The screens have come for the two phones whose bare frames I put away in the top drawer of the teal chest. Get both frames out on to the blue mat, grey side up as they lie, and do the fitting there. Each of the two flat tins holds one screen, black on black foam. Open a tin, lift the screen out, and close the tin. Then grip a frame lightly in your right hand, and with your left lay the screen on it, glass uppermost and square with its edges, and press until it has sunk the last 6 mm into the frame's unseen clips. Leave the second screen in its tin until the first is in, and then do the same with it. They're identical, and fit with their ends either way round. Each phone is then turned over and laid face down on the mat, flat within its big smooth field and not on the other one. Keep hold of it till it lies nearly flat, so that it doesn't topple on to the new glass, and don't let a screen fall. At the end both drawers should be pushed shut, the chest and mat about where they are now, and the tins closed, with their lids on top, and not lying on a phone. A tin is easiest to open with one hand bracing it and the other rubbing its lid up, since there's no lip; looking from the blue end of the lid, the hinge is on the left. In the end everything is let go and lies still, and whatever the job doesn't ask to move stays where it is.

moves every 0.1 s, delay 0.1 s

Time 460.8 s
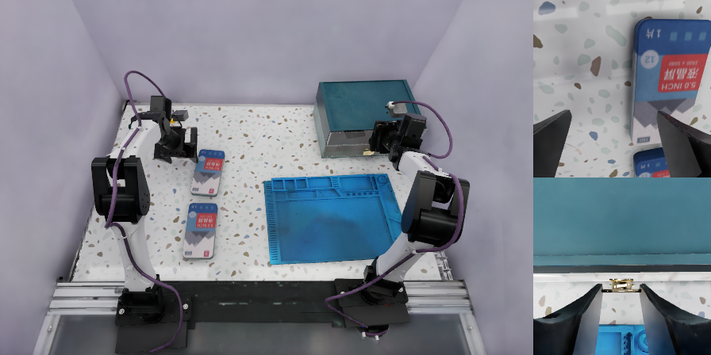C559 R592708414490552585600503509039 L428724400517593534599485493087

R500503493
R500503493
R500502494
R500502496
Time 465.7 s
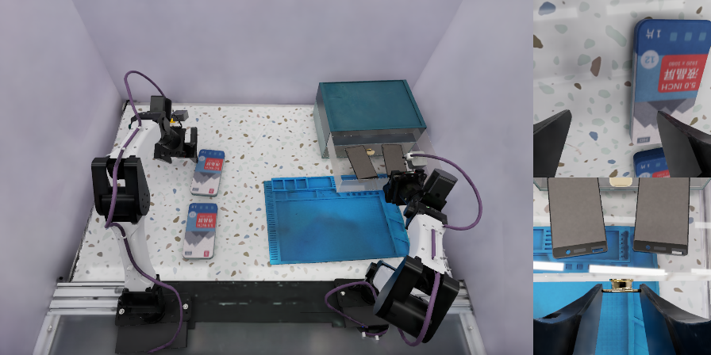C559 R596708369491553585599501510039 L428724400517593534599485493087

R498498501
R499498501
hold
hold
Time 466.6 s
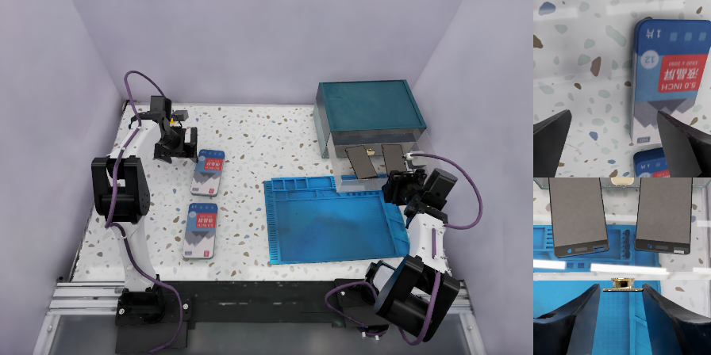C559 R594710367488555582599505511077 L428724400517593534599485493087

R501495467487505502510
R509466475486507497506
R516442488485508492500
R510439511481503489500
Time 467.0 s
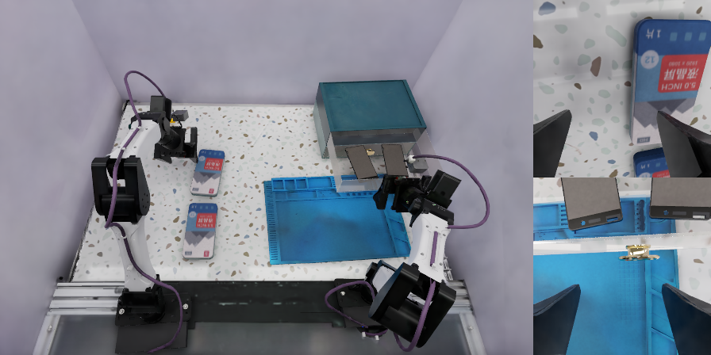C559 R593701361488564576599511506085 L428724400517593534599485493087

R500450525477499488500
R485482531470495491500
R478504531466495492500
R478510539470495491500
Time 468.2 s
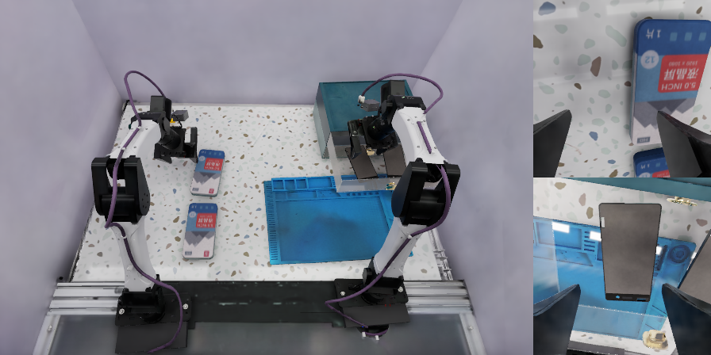C559 R577706393484595528597509523085 L428724400517593534599485493087

R507510507507502494500
R508502508507501494500
R508496508507501494500
R508493509508501494500
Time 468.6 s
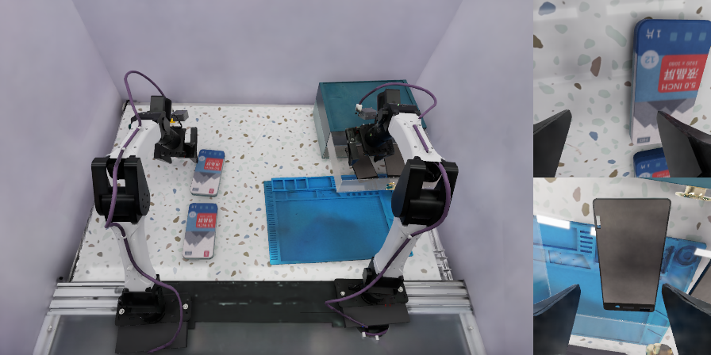C559 R577710393484595527597509523085 L428724400517593534599485493087

R507493508507501494500
R507493507507501494500
R507493506506501494500
R506493505506501495500
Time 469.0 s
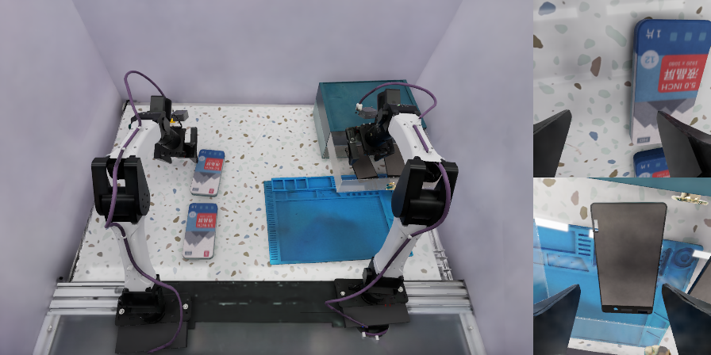C559 R578710394487595529597507523085 L428724400517593534599485493087

R504493505505500496500
R502496503503500497500
hold
R499502500
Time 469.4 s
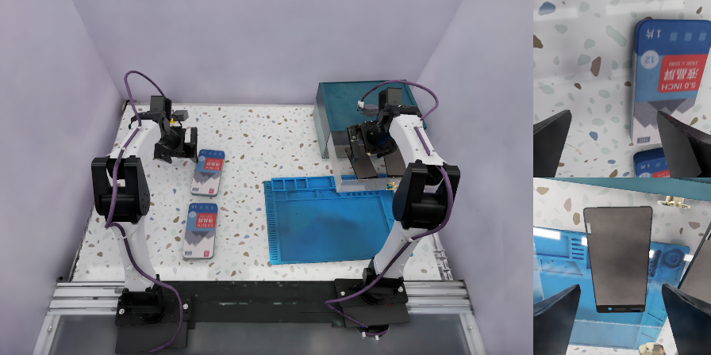C559 R579708395490594534597502522085 L428724400517593534599485493087

R500502499
R500503498
R500502498
R500502499
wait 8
R499505500
R498509501
R498512501
R498515501
R498514502
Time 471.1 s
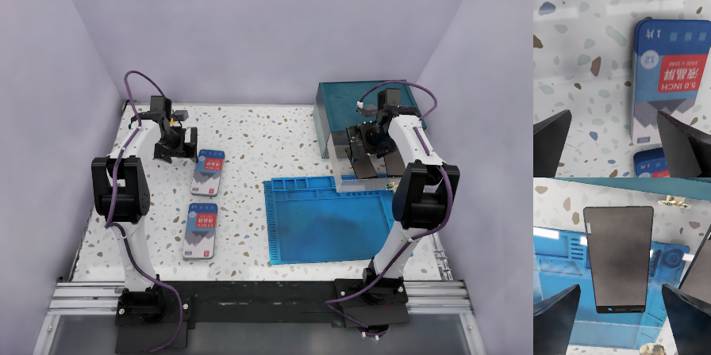C559 R579709394491594533597502522085 L428724400517593534599485493087

R498513504
R498512505
R498513504
R498515503
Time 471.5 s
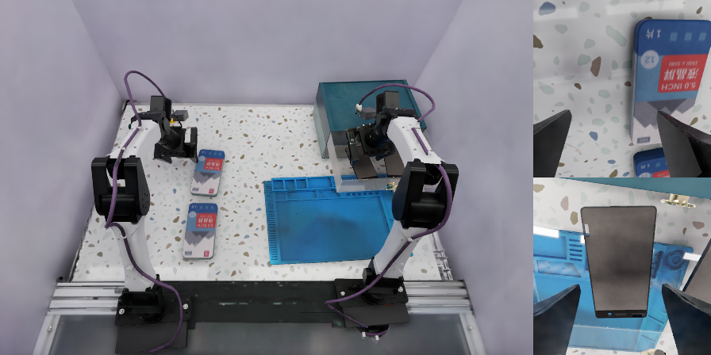C559 R579712394490594532597502522085 L428724400517593534599485493087

R498512503
R498509504
R498506505
R498505504
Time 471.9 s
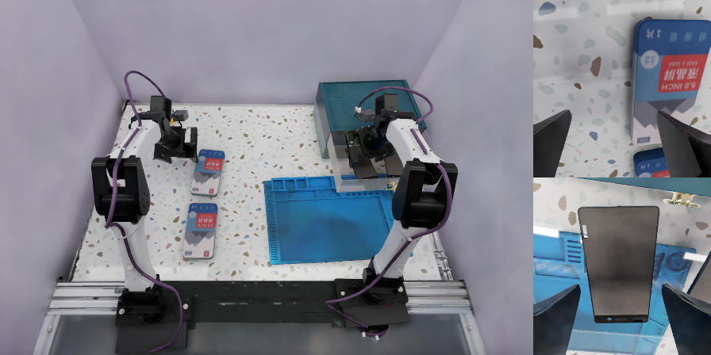C559 R579713394490594532597502522085 L428724400517593534599485493087

R498505503
R498505503
R498505503
R498504502
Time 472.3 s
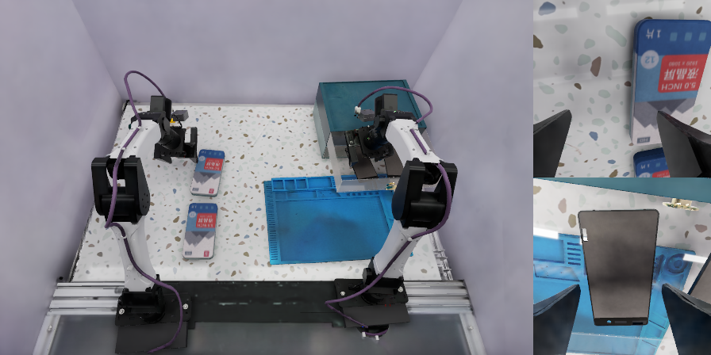C559 R578714395490594533597502523085 L428724400517593534599485493087

R499502501
hold
hold
hold
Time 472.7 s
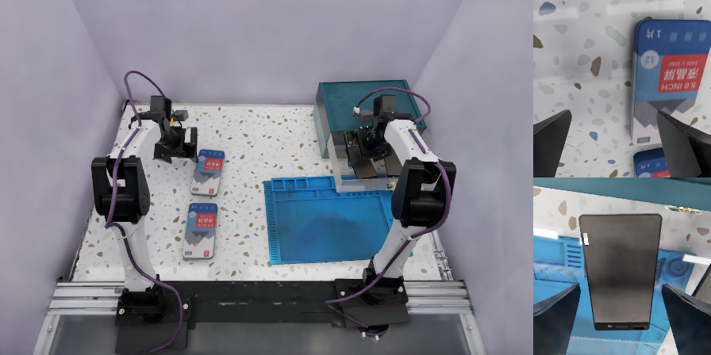C559 R578715395490594533597502523085 L428724400517593534599485493087

hold
R500500499500500501469
R500499499500500501469
R500499499500500501478
R500499499500500501486
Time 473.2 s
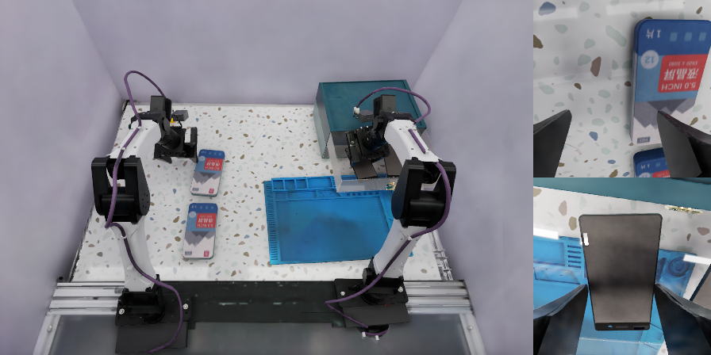C559 R578715395490594533597502523069 L428724400517593534599485493087

R500499499500500501486
R500499499500500500486
R500501493497500501490
R500502486494500501490
R500491481491500500490
R499480475489500500490
R499462475488500500490
R500446481491500500490
R500435494497499500490
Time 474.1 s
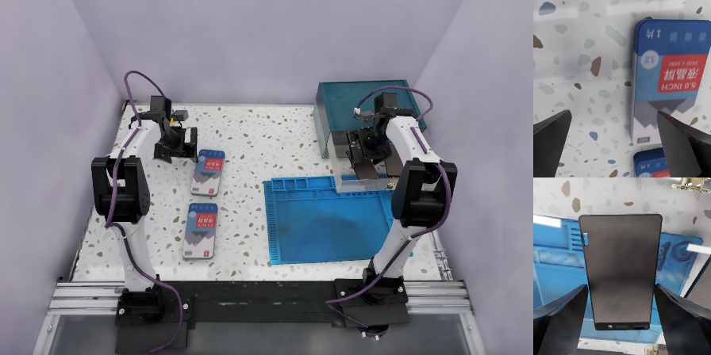C559 R578707391490596526597504522069 L428724400517593534599485493087

R501435499500498500490
R494447497501494499490
R487458495502489499490
R467478472500479499490
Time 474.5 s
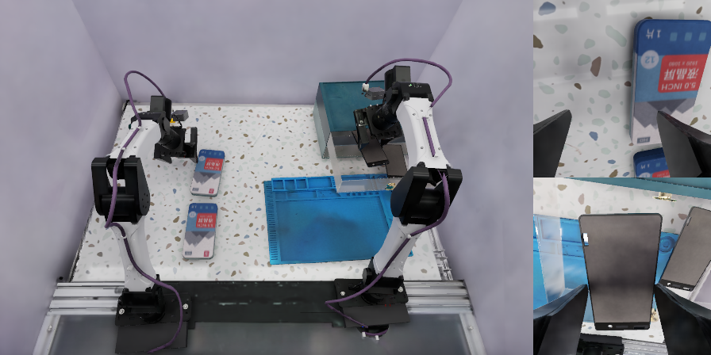C559 R577688394490594533597502524069 L428724400517593534599485493087

R448490453498471499490
R436495438498466499490
R433490436501464500490
R435488444505463501490
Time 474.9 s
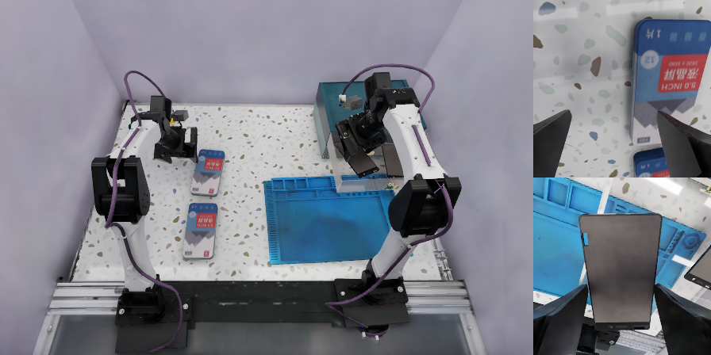C559 R559688379481595524586504551069 L428724400517593534599485493087

R436492450506462501490
R436504458508460502490
R436513465510459503490
R453532476509462503490
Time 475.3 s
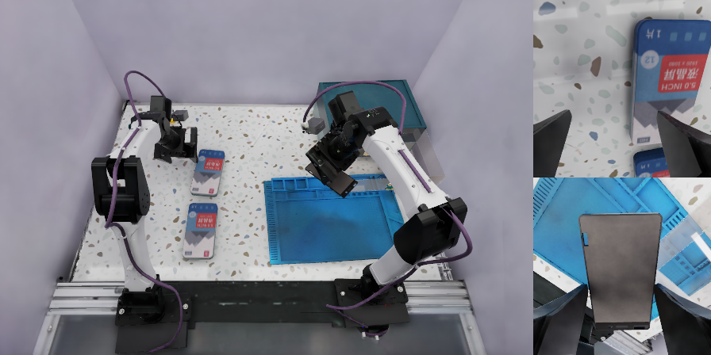C559 R539690361472594517559503580069 L428724400517593534599485493087

R467544486509466503490
R480554496508471502490
R484557501508473503490
R485555501507475503490
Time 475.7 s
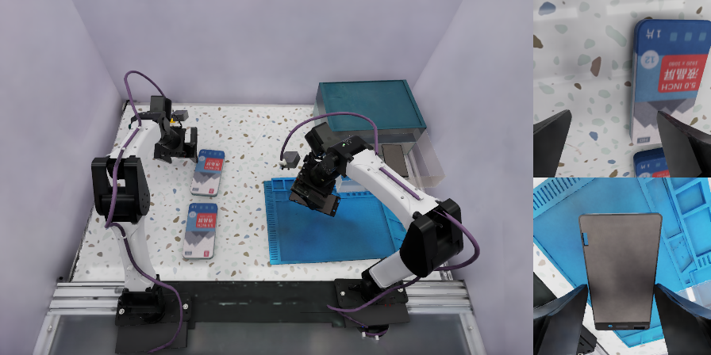C559 R533709353469595507535504594069 L428724400517593534599485493087

R485555498505478503490
R488547501504484502490
R490540503503488502490
R492529505503492502490
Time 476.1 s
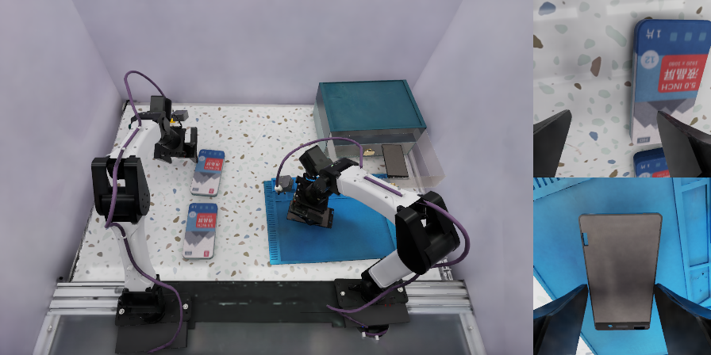C559 R533726350469595502520505598069 L428724400517593534599485493087

R493523505503494503490
R493518504503495502490
R494515503502496502490
R495513502501496501490
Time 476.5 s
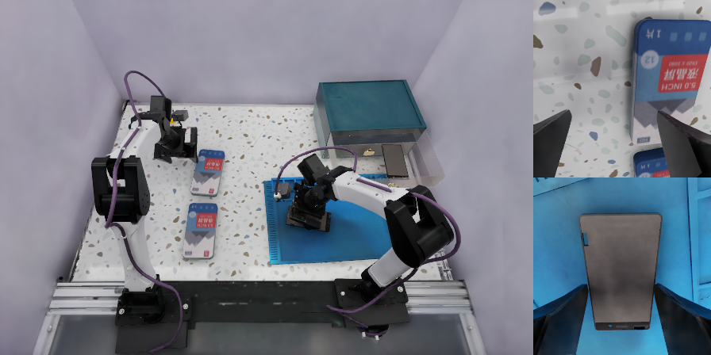C559 R532732350468595502518504598069 L428724400517593534599485493087

R497513499500496500490
R497509499500496500490
R497506498500496500490
R497502500501497501490
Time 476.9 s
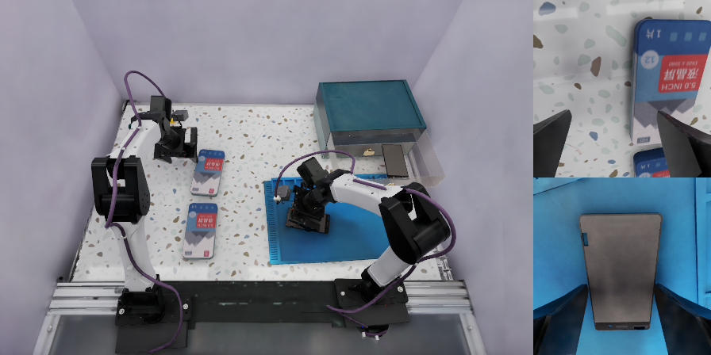C559 R532735350468595502518504598069 L428724400517593534599485493087

R497501500500497501490
R498501499500497500490
R497500500500497500490
R497500500500497500490
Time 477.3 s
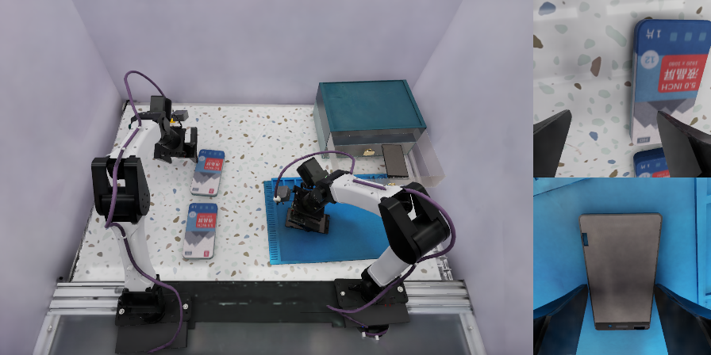C559 R532736350468595502517504598069 L428724400517593534599485493087

R498500500
hold
R499498501
R499499501
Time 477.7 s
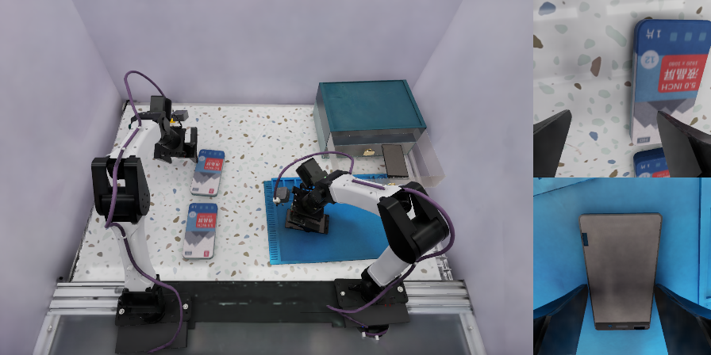C559 R532736350468595501515504599069 L428724400517593534599485493087

R499499501
hold
R499498501
hold
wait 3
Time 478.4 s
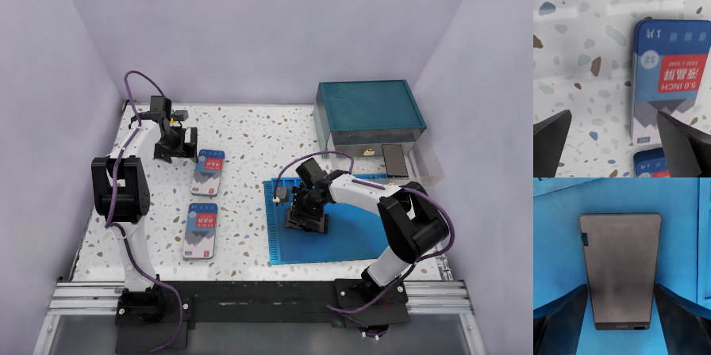C559 R531736350467594502515503599069 L428724400517593534599485493087

hold
hold
hold
hold
hold
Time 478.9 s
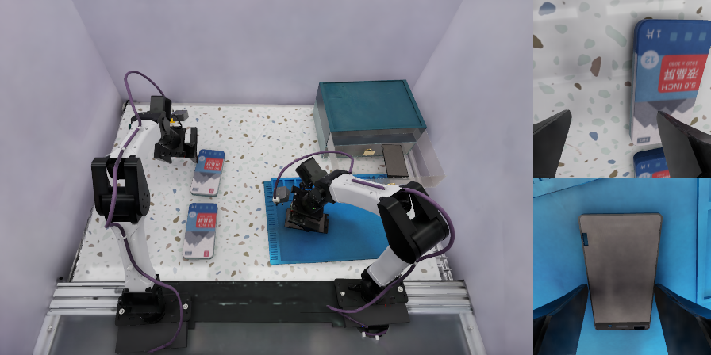C559 R531736350467595501515504599069 L428724400517593534599485493087

hold
R503503496498500499517
R505506492497500498517
R506497491496500498515
R506489491496500498500
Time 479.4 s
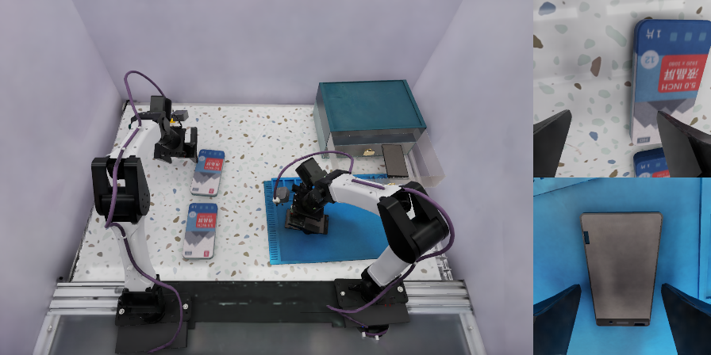C559 R532736349468595500515505599085 L428724400517593534599485493087

R506477490495504498500
R505467491495507498500
R506448495498516501500
R508434498500523503500
